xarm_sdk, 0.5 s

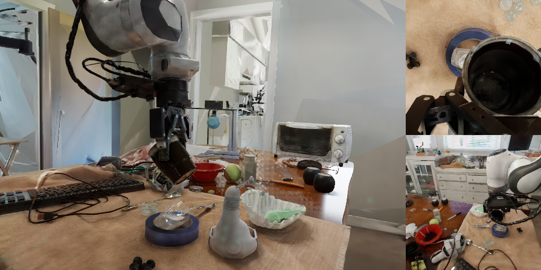R 500 78 153, -5 -16 -99, 90 43 -12, 73. Camera 159 -368 262, 69 72 -10, 73 -69 4
arm.set_servo_cartesian([500.3, 78.2, 153.2, -173.3, 6.9, 116.3])
arm.set_gripper_position(736)

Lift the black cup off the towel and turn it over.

arm.set_servo_cartesian([422.3, 90.2, 158.5, -176.8, 33.1, 115.4])
arm.set_gripper_position(332)
